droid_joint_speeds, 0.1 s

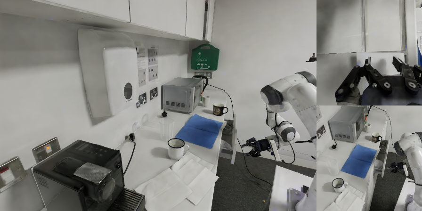R joints -26 46 -41 -129 87 83 -68, 355 -281 -112, 73 58 -36, 38 10 92, 60. Camera 221 785 563, 61 -71 -34, -76 -65 -2

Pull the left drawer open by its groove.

[0.01, 0.02, 0.00, 0.01, 0.02, 0.00, -0.01, 0.32]
